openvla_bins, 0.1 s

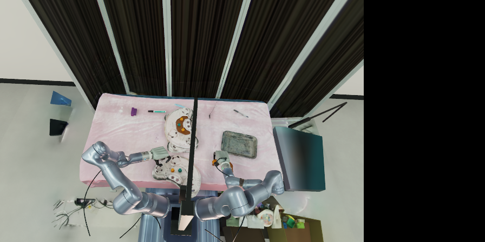R 219 270 1374, -52 44 73, -2 -86 51, 16, tips -18 97 114, -36 116 137, -40 79 98, -50 82 79, -68 78 74. L -113 274 1318, 19 78 60, 85 -43 30, 24, tips -10 93 115, 6 117 139, 15 78 86, 28 81 72, 46 79 68. Camera 1382, 3 -51 -86

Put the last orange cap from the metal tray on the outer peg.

118 132 124 128 123 118 21 128 128 128 128 128 128 128 128 128 128 128 128 128 128 128 117 124 127 133 124 128 74 128 128 128 128 128 128 128 128 128 128 128 128 128 128 128
